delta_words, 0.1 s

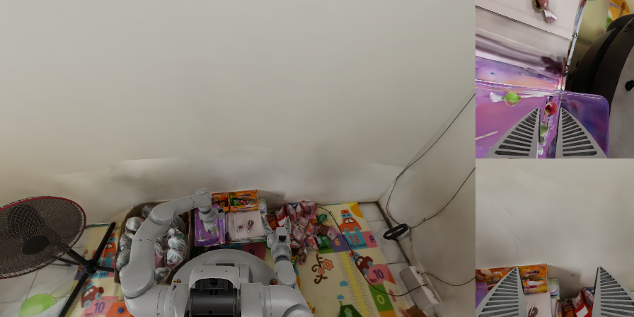R 182 1102 534, 1 36 93, 100 -1 -1, 119. L -148 1416 567, 11 96 -25, 30 -27 -91, 29. Camera 1653, 0 77 64, 100 0 0

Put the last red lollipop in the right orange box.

L right 1 down 6 near 1 tipaway 0 open 1
